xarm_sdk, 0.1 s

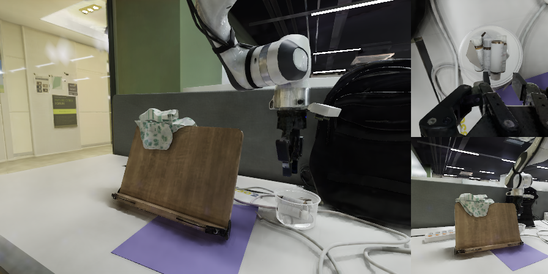R 673 -290 142, -2 -5 -100, -96 27 1, 38. Camera 85 -328 298, 88 45 -12, 46 -89 2
arm.set_servo_cartesian([673.3, -290.0, 142.0, 179.5, -3.3, -105.8])
arm.set_gripper_position(362)

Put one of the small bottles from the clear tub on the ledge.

arm.set_servo_cartesian([671.1, -290.1, 132.7, 179.6, -3.4, -105.8])
arm.set_gripper_position(366)
